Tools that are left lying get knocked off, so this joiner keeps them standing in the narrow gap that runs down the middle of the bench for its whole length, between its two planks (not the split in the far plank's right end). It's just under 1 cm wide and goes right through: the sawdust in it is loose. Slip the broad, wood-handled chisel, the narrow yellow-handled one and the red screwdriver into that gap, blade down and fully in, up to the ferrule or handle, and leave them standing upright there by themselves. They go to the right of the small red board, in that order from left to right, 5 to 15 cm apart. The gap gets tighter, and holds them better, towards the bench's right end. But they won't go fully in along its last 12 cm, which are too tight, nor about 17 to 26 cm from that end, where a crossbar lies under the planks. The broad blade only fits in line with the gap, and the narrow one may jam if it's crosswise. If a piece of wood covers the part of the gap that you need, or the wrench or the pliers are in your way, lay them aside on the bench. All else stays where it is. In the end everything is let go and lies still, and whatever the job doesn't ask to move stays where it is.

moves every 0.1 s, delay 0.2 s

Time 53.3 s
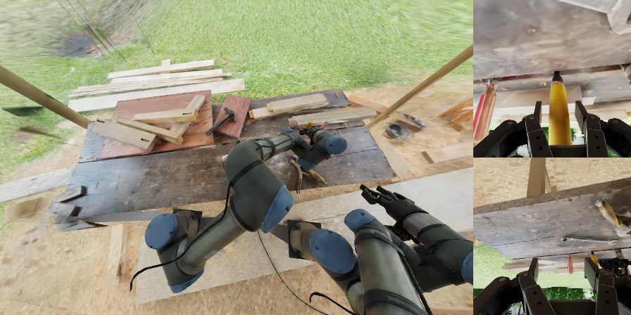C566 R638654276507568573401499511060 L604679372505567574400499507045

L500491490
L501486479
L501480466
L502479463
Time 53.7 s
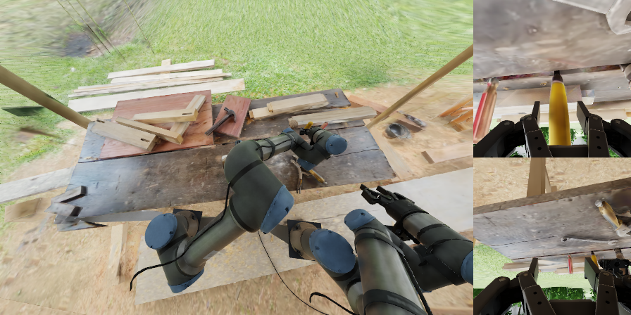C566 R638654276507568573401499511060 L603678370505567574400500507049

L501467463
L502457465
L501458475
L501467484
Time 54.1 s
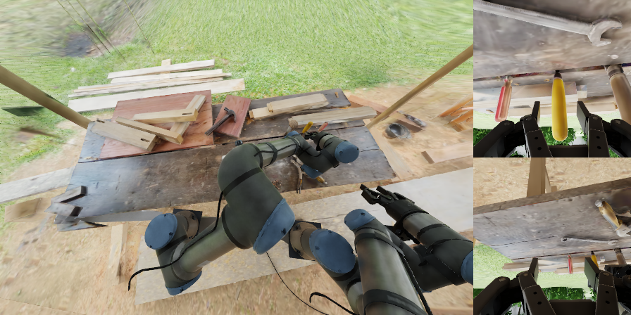C566 R638654276507568573401499511060 L604671359505567574400500507049

L500484494
L500493497
hold
hold
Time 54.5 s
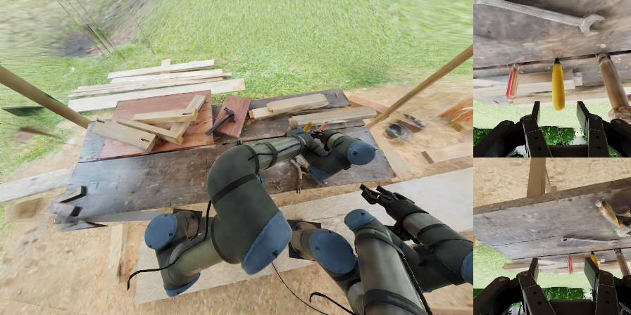C566 R638654276507568573401499511060 L604658352505567574400500507049

hold
hold
hold
hold
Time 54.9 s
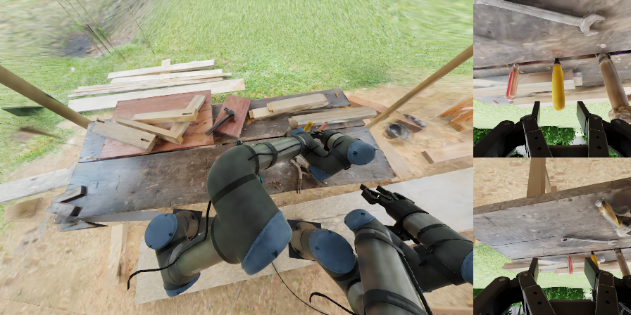C566 R638654276507568573401499511060 L604658352505567574400500507049

hold
hold
hold
hold
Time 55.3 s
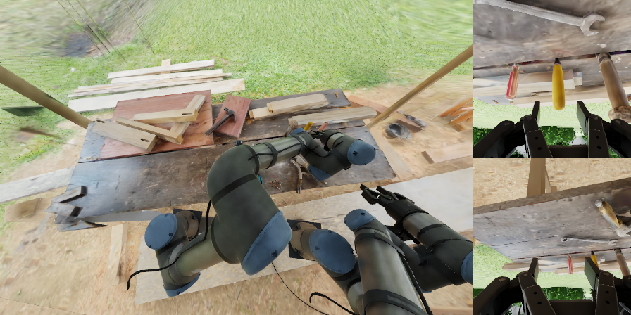C566 R638654276507568573401499511060 L604657352505567574400500507049

hold
hold
hold
hold
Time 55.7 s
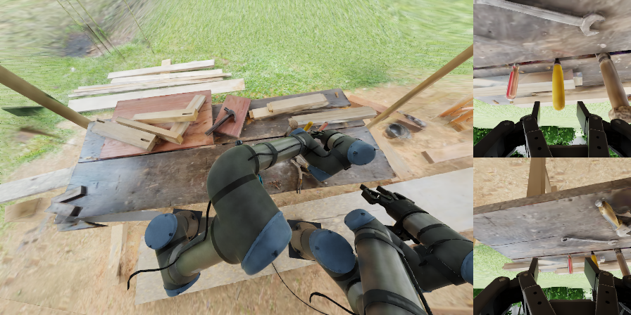C566 R638654276507568573401499511060 L604658352505567574400500507049

done
